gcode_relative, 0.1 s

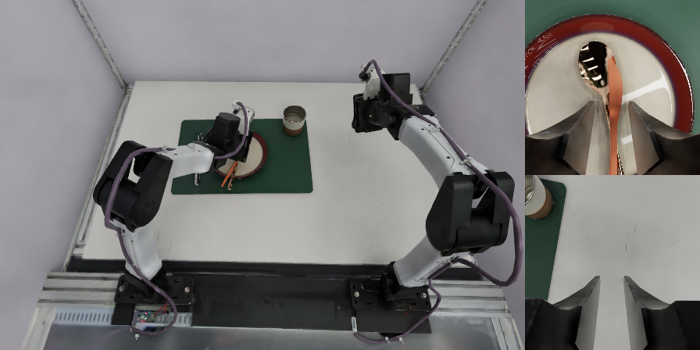R 448 -247 167, 71 16 -69, 23 -97 0, 28. L 432 102 49, 71 -28 -64, -37 -93 -1, 34. Camera -117 17 853, 49 1 -87, 2 -100 -1

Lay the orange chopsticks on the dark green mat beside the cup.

T1 G91 G1 X0.0 Y0.0 Z0.0 A0.0 B0.0 C0.0 S28.3
T2 G91 G1 X-0.2 Y0.0 Z-3.1 A-0.1 B-0.1 C0.0 S33.6
